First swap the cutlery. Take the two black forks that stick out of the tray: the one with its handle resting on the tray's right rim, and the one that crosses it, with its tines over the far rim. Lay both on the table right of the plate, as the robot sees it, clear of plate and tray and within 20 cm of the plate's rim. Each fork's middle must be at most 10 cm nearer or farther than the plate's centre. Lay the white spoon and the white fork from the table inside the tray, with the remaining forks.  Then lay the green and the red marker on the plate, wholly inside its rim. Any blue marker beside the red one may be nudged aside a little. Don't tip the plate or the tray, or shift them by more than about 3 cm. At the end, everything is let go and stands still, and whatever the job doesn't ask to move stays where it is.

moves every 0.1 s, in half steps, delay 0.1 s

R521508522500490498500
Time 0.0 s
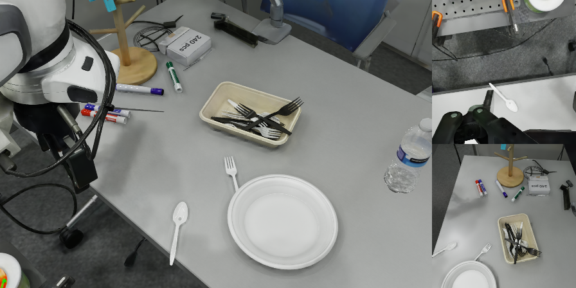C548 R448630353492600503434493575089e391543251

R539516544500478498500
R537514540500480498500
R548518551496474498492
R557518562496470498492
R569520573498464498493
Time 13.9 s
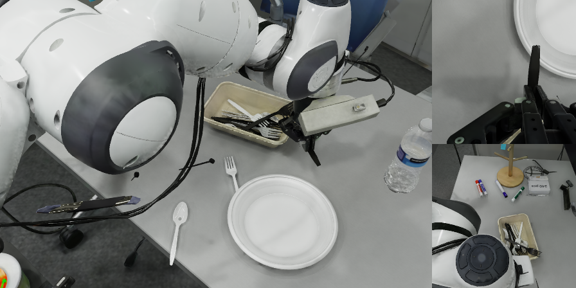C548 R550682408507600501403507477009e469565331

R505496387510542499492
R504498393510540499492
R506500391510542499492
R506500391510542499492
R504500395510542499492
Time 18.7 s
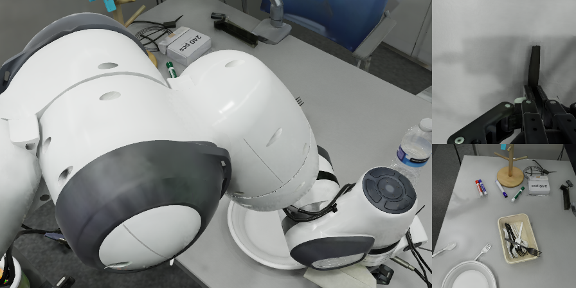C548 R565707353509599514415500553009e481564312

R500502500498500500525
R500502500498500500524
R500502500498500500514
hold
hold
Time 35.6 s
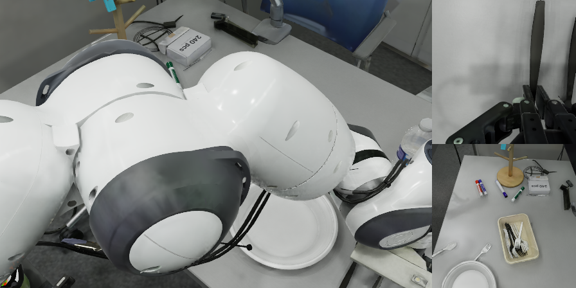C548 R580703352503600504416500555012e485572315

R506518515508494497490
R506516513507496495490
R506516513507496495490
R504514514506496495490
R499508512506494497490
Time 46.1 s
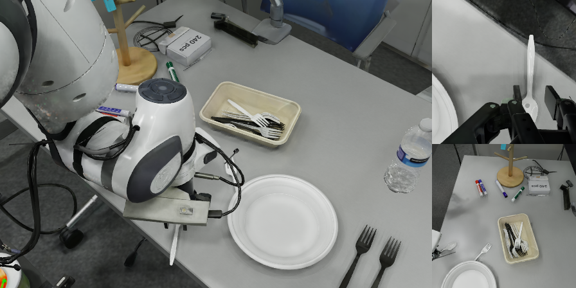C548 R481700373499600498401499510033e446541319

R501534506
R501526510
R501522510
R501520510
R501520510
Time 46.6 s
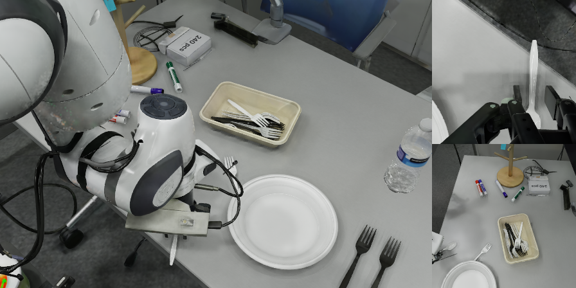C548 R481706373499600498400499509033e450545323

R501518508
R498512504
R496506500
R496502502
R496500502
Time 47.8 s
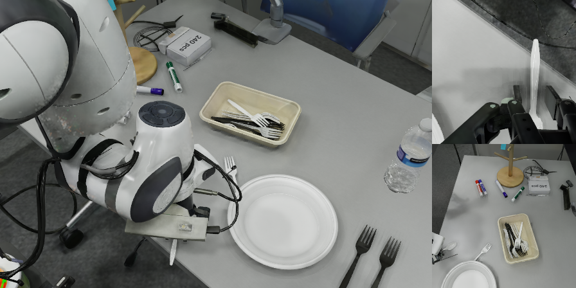C548 R481708373500600500401500511033e451546324

hold
hold
hold
hold
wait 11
R500500498498498500467
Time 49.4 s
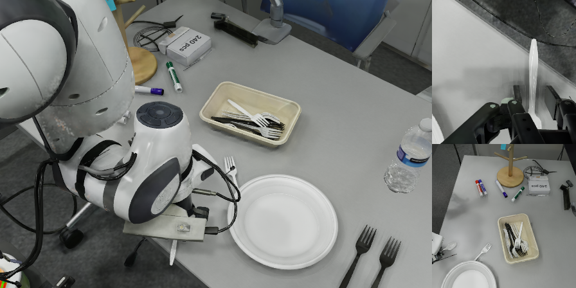C548 R481708373500600500401500511033e450546324

R500500498498498500467
R500500498498498500469
R500500498498500500480
R500500498498500500491
R500500498500500500493
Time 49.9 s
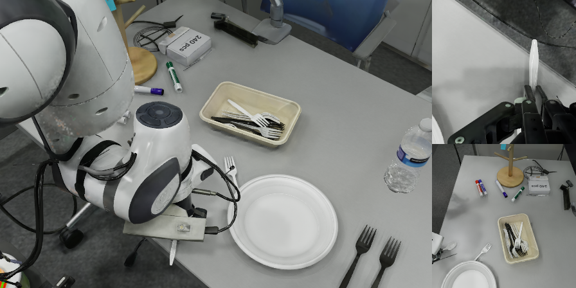C548 R481708373500600500401501510008e450546324

R500500500500500500493
R500500500500500500493
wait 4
R498468496
R495438494
R506404513500496500493
R514380535502492500493
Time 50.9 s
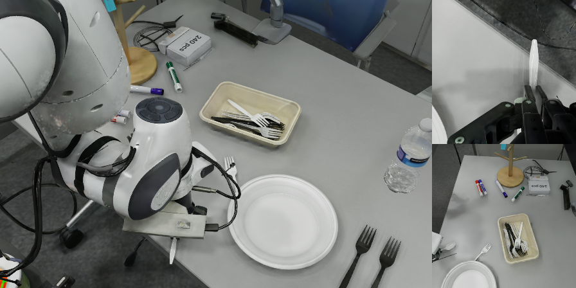C548 R481701374501600498400501510008e447543320

R527394557504480500493
R537420572504470500493
R536454568502468500493
R537478576502466502493
R540490584502464502493
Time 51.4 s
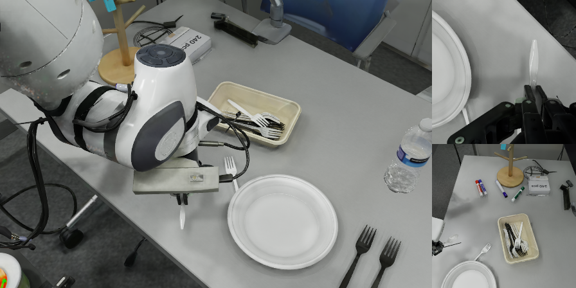C548 R486686383504600500400504495008e442538314

R547494593500462500493
R539504576500472502493
R541508580500472500493
R544510586500468500493
R547506595500464500493
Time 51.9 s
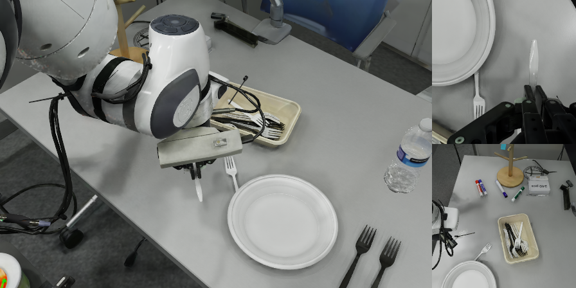C548 R492682395506600501403506477008e444540318

R537510578500472502493
R540512582500470502493
R542512586500466500493
R549510597500462500493
R553510607500462500493
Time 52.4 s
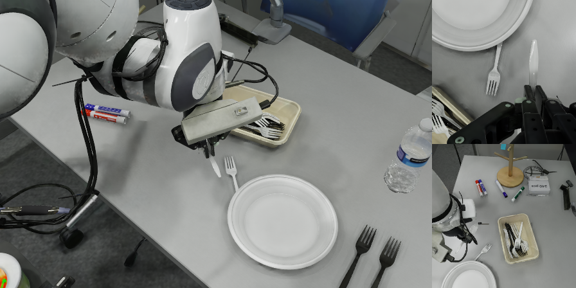C548 R499679408508600501409508458008e449545323

R553512611500460500493
R553516613500460500493
R553520613500460500493
R555522612498460500493
R555524612498460500493
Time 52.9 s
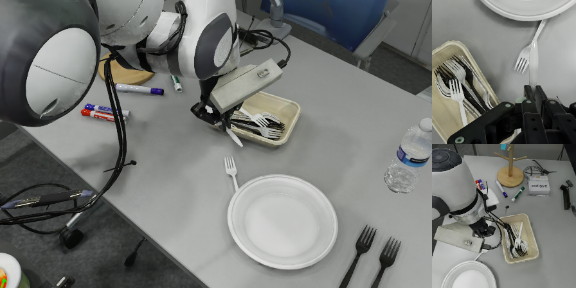C548 R507677424511599502422510438008e454552330

R553526615498460502493
R554528617500460502493
R552528617500460500493
R552532617500458500493
R552536617498458500493
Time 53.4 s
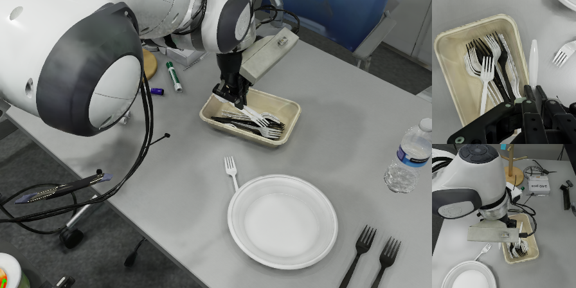C548 R516676440514599502439510421008e460565339

R547536609500462500493
R546554603500466500493
R543572598500470502493
R535596578502478502493
R529606561504486504493
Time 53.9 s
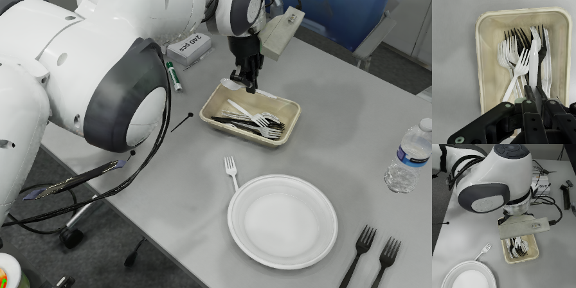C548 R523682455515599502457509410008e463582348

R523606544504492504493
R520582532504496504493
R515568526
R512556521
R508552517
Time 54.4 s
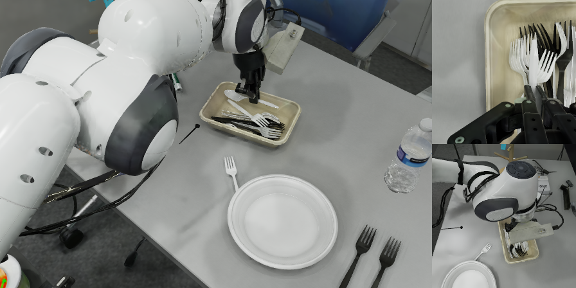C548 R524693458515599503458509410008e464594352

R508548515
R508546513
R508546513
R510546513
R510544513
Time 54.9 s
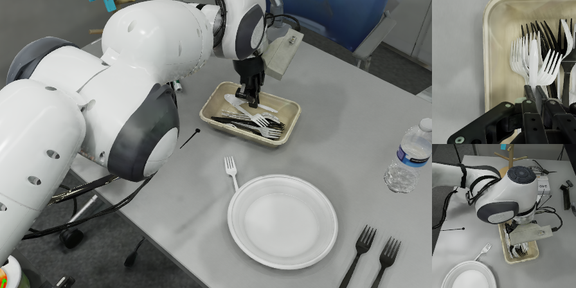C548 R524696458514599502458508410008e464597353

R507538509
R502534504
R503528506
R503526506
R503526506
R503526506
R503526506
R503526506
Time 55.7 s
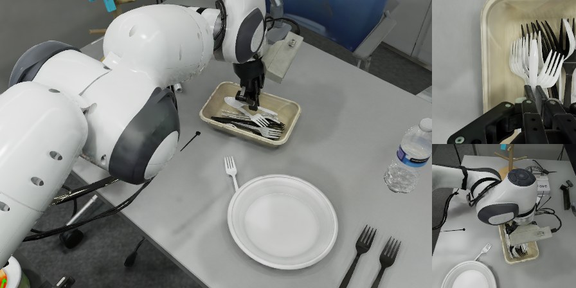C548 R524698458514599502458508410008e464599353

R502526504
R502520502
R502512502
hold
R500496502
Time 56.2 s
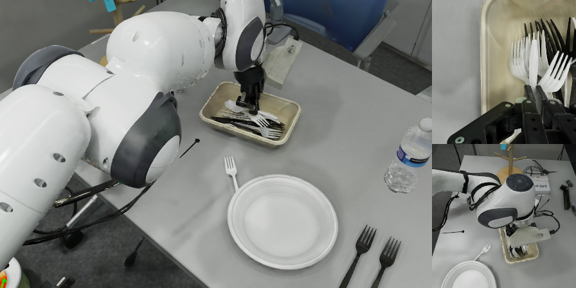C548 R525702458515599504459510409008e465601353

R498494502
R496494502
R496494502
R496494502
R496496502
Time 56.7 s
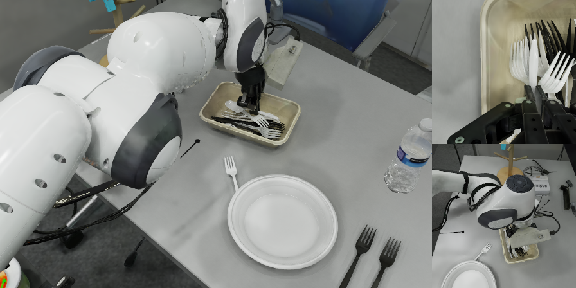C548 R525702459514599505459510409008e465601353

hold
hold
hold
hold
hold
R500500496498500500520
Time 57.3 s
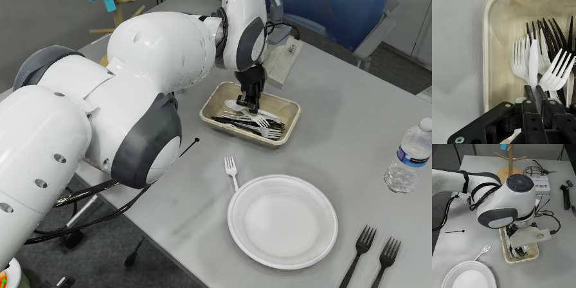C548 R525701459514599505459510409008e465601353

R500500498498500500520
R500500498498500500519
R500500498498500500509
hold
hold
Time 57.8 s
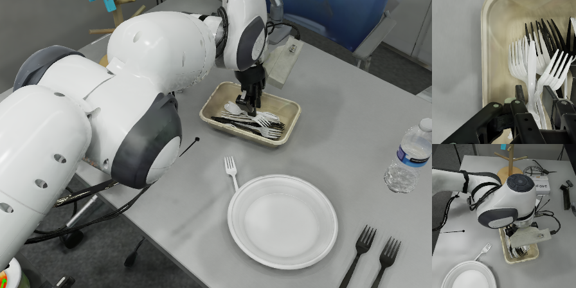C548 R525701458514599504459509409027e465600353

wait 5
R498474498
R495446494
R492404485
R489372471
R484384451498514504500
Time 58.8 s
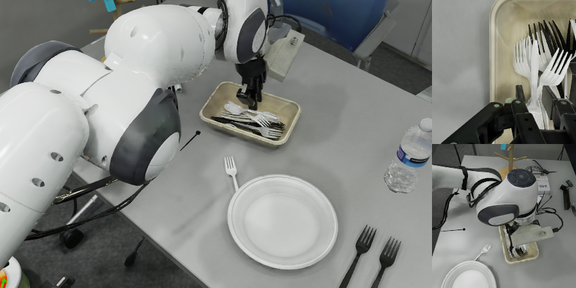C548 R525692460515599506459511409027e464596352

R478410434499528508500
R474450412499542510500
R470478399499550510500
R465496389499554510500
R465500385501554508500
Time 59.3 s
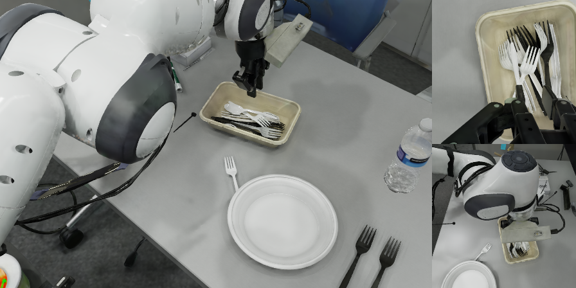C548 R522681450508600503438508422027e464579346

R464502381501556506500
R466502379501556506500
R464504377500558504500
R464504377500558504500
R464508381500556504500
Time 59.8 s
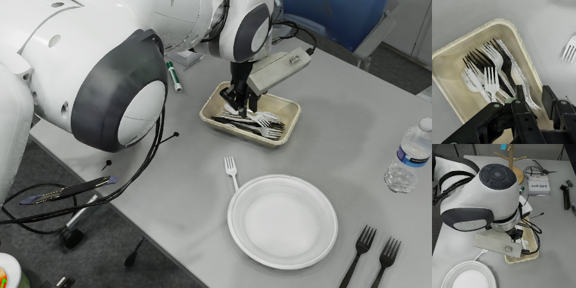C548 R518684435504600501418504443027e463568339

R467508389500552504500
R473506406502542502500
R476504418502536500500
R480502428502532500500
R483500436500530498500
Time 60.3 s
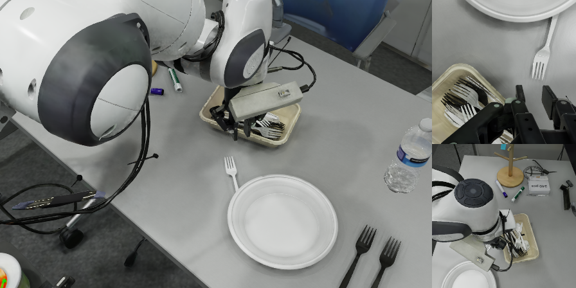C548 R514687422500600500407500465027e461561334

R485498441500526498500
R488496449502522498500
R489496459502518498500
R491496461502516498500
R491496461502516498500
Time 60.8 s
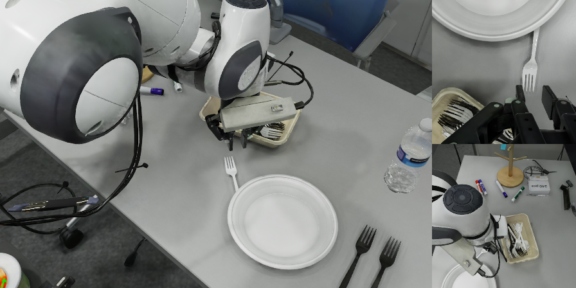C548 R512688417499600499403499475027e460558332

R491496461502516498500
R493496460502516498500
R494494464502514498500
R497494470502510496500
R497492474502508496500
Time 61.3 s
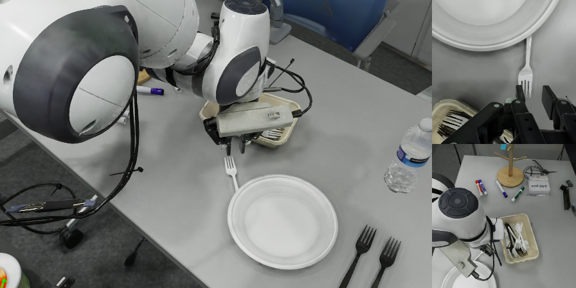C548 R511689414498600499402498479027e460557332

R497492476502508496500
R497492478502508496500
R497492478502508496500
R495494478
R494496481
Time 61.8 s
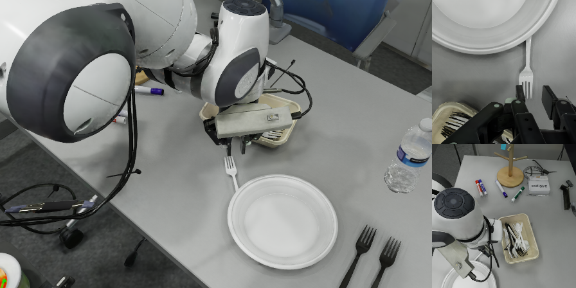C548 R511688413500600500402500482027e459555331

R495500489
R497502494
hold
R502504502
R504502504
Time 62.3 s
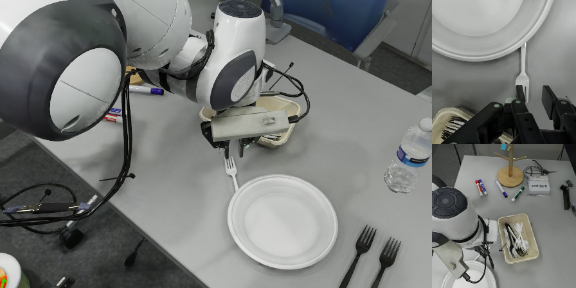C548 R510688411500600500401500483027e458554330

R504502504
R504502504
R504502504
R504502504
R504502504
R503502506
R503502506
R503502506
R500504504
R500504502
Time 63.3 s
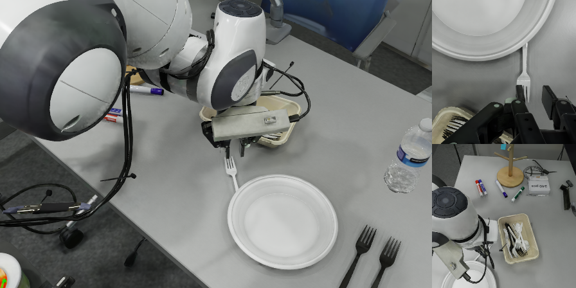C548 R511687411500600500402500482027e458554330

R500504502
R500504502
hold
hold
hold
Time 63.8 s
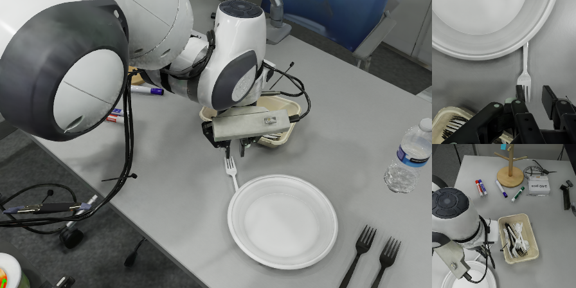C548 R511688412500600500402500482027e459555330

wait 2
R503526492500498500500
R508552485500496500500
R508572483
R507580487
R505572491
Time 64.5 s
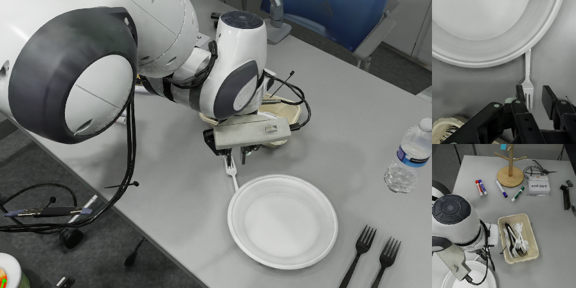C548 R511696409500600499402500482027e460557332

R504552496
R504538500
R506528503
R507522505
R507520505
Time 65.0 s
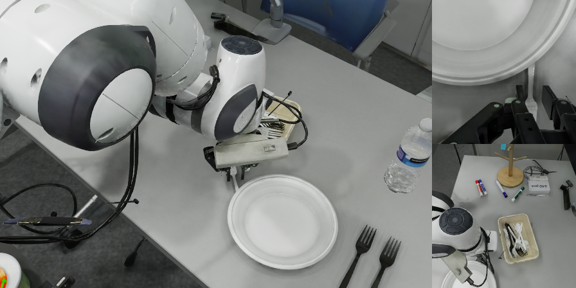C548 R511704408500600498402500482027e463562335

R504520504
R504522504
R504518504
R502512500
R500506498
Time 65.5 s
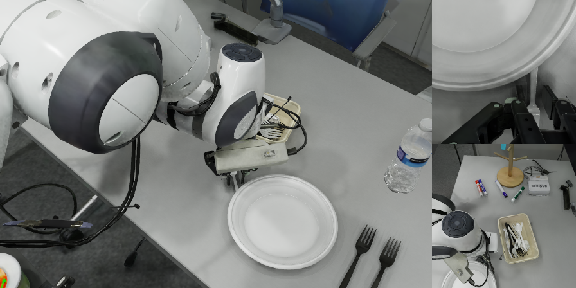C548 R511708408500600499402499482027e464564336

hold
hold
hold
hold
R498500496
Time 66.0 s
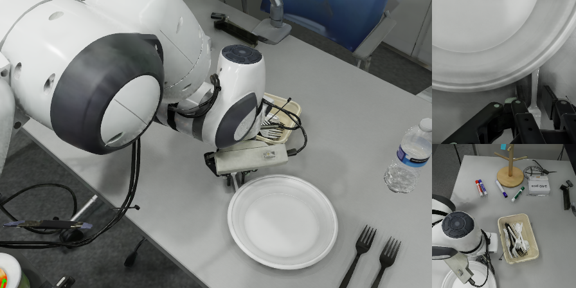C548 R512708409500600499402500481027e464564336

R497500494
R497500494
R497498494
R498496496
R498496496
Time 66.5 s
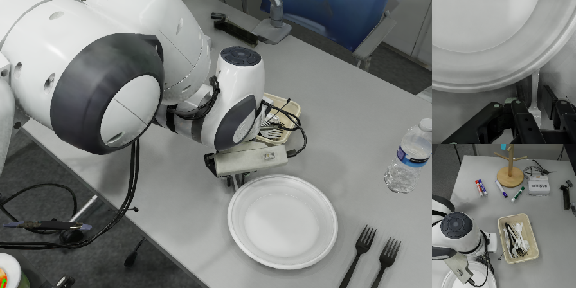C548 R512708408500600500402500481027e464564336

R498496496
R498496496
R498496496
R498496496
R500496498
hold
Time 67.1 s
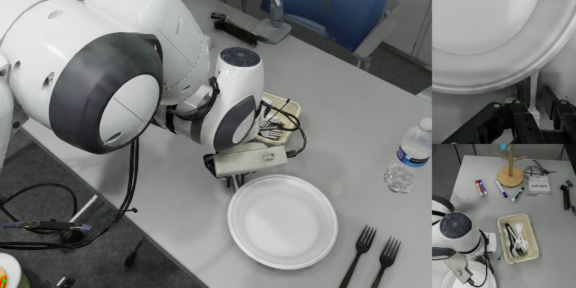C548 R511708408500600500402500480027e464564335

hold
hold
hold
hold
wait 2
R498502500500500502473
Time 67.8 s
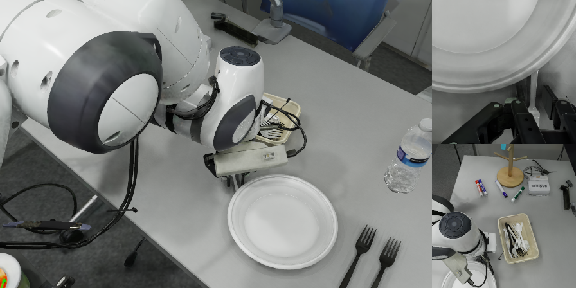C548 R511708408501600500402501480027e464564335

R498502500500500502473
R498502500500500502476
R498502500500500502486
R498502500500500502489
R498502502500500502489
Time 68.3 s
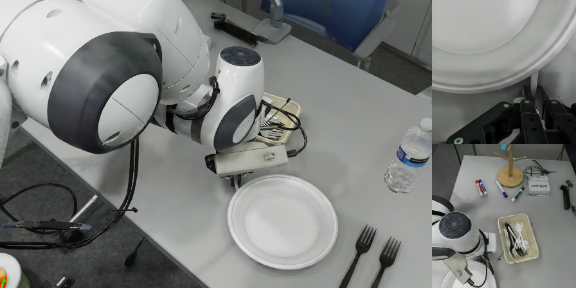C548 R512708408501600500402501480011e464564335

R498502502500500502489
hold
hold
hold
hold
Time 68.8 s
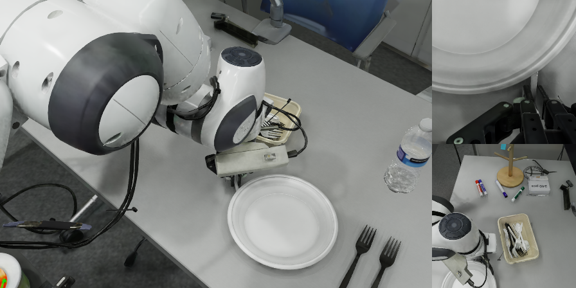C548 R511708408500600500402500480011e464564335

R482498514
R465492526
R448488538
R439482543
R444456535498500496490
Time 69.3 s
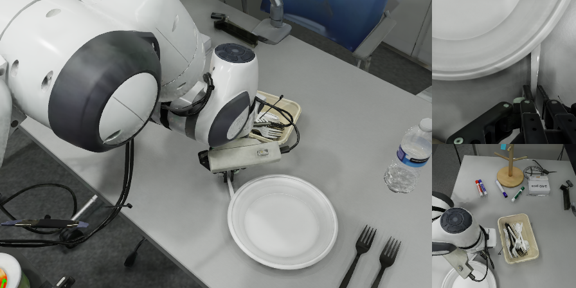C548 R505708412498600501402499478011e462563336

R452430524498496496490
R470392518497492494490
R483362512497488494490
R500372520497478492490
R514392531497468492490
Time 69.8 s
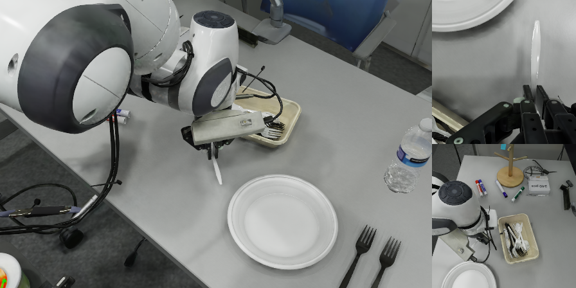C548 R498691419499600500404499471011e457557335

R527432545497460492490
R539464556495454493490
R548488567495450491490
R555502578495448491490
R560510586493446493490
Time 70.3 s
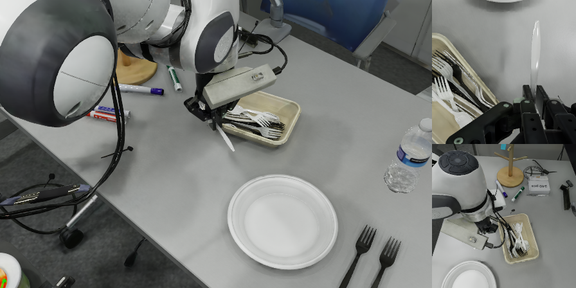C548 R502680427502600499416501445011e456556334

R563514591493446493490
R565512595493448493490
R566512597495448491490
R561514590495448491490
R554518582493448491490
